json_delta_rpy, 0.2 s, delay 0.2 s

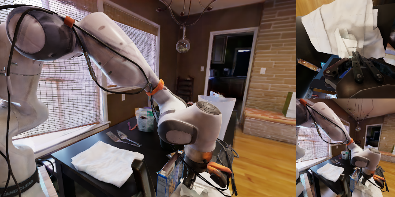R 460 -399 102, 17 17 -97, -97 -12 -19, 8. Camera 9 -609 543, 70 68 -22, 70 -71 1

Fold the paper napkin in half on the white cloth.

{"arm": {"position": {"x": -1.7, "y": -0.3, "z": -4.4}, "rotation": {"roll": -0.3, "pitch": 0.6, "yaw": 0.2}, "grip": 0.00}}
